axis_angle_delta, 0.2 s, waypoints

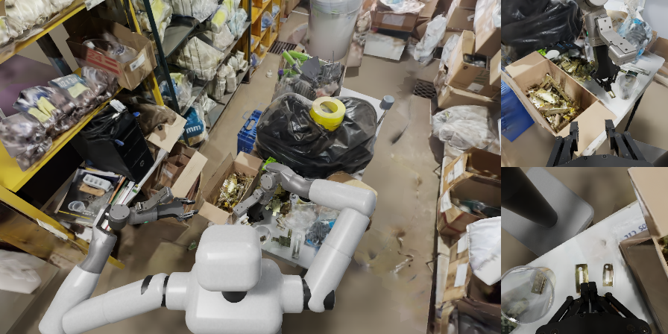R 324 -38 74, -29 31 -90, 74 67 -1, 1. L 303 176 245, 36 -84 -40, -92 -39 0, 35. Camera -138 -31 1199, 55 0 -84, 2 -100 2

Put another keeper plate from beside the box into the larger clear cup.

right position: -0.5 -0.6 1.4; rotation: -0.46 -0.85 -0.27 1.6; gripper: 0.0
left position: 0.0 0.0 0.0; rotation: 0.41 -0.10 -0.91 0.1; gripper: 3.6
